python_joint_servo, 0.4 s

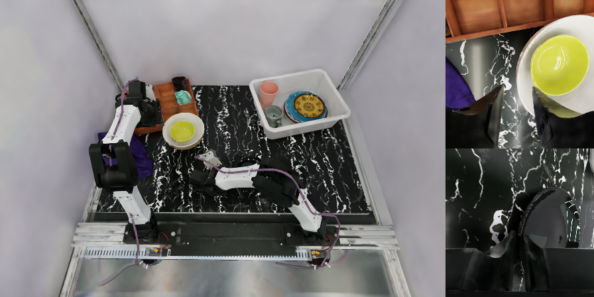R joints 68 126 80 -40 56 34, 261 -8 20, 79 -27 -55, 20 -73 65, 8. L joints 4 103 86 -42 8 -8, 430 308 142, 53 -10 -84, 11 -98 19, 32. Camera -186 23 975, 51 1 -86, 1 -100 -1
right.servo_j([1.188, 2.192, 1.400, -0.702, 0.983, 0.589])
right.gripper.move(0.008)
left.servo_j([0.073, 1.799, 1.507, -0.724, 0.140, -0.133])
left.gripper.move(0.032)

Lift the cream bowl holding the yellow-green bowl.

right.servo_j([1.183, 2.123, 1.449, -0.809, 0.932, 0.604])
right.gripper.move(0.000)
